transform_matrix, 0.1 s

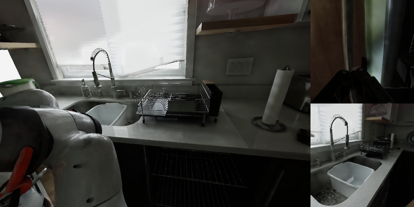R 102 -587 -301, 47 -3 -88, 84 33 44, 52. Camera 103 -605 417, 72 57 -40, 60 -80 -5
matrix: -0.275 0.839 0.470 0.102 0.944 0.328 -0.033 -0.587 -0.182 0.435 -0.882 -0.301; gripper: 0.052

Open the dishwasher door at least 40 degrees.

matrix: -0.293 0.784 0.547 0.097 0.935 0.355 -0.009 -0.602 -0.202 0.509 -0.837 -0.261; gripper: 0.056
